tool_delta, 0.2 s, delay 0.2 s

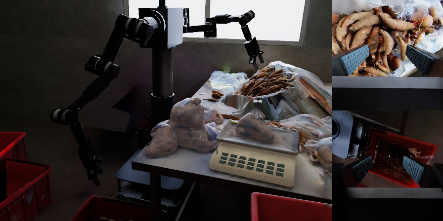R -314 769 1180, 21 96 19, 4 19 -98, 68. L 658 411 2041, 46 89 8, 62 -38 69, 79. Base. Camera 641, 0 34 94, 100 0 0

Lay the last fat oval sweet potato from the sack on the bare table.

R500500500500500500502 L499502503499500500496 B500500500
